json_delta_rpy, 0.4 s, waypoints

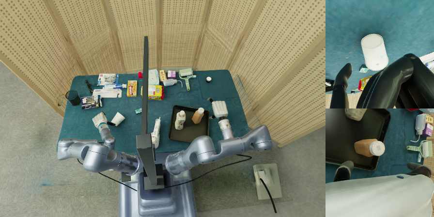R 352 -369 227, 44 29 -85, 87 10 48, 103, tips 1 67 147, -5 159 144, -16 79 90, -33 76 77, -52 81 73. L 352 317 102, 47 -35 -81, 69 71 9, 95, tips 4 58 155, 10 141 160, 23 70 97, 37 78 83, 50 83 70. Camera -199 -29 1271, 48 -3 -88, -4 -100 1

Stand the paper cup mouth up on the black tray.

{"left": {"position": {"x": 12.5, "y": -26.9, "z": -32.6}, "rotation": {"roll": -1.8, "pitch": 6.0, "yaw": 5.5}, "grip": 0.90}}
